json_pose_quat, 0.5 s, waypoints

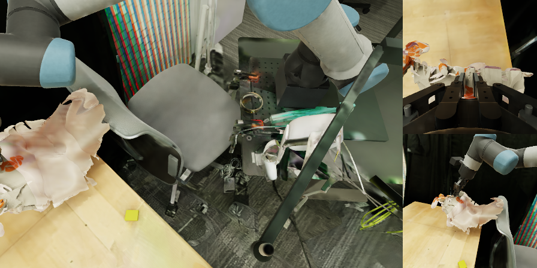R 754 471 200, 30 29 -91, 72 -69 1, 12. Camera 320 628 689, 3 -46 -89, -100 -7 1
{"arm": {"position": [0.754, 0.471, 0.200], "rotation": [0.078, -0.898, -0.385, -0.199], "gripper": 0.012}}

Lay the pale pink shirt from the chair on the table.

{"arm": {"position": [0.796, 0.614, 0.086], "rotation": [0.117, -0.880, -0.366, -0.279], "gripper": 0.000}}
